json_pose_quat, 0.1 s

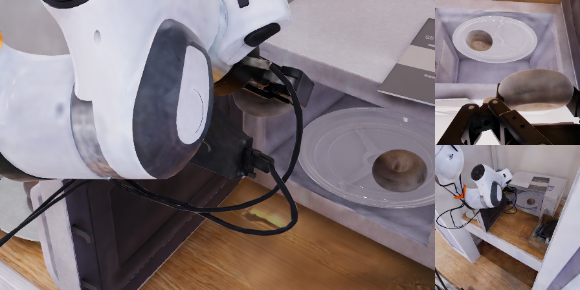R 677 2 264, 76 1 -65, -3 100 -2, 66. Camera 117 -334 641, 66 48 -57, 59 -81 0
{"arm": {"position": [0.677, 0.002, 0.264], "rotation": [0.417, -0.017, 0.909, -0.002], "gripper": 0.066}}

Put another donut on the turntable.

{"arm": {"position": [0.694, -0.016, 0.233], "rotation": [0.414, -0.001, 0.910, 0.003], "gripper": 0.026}}
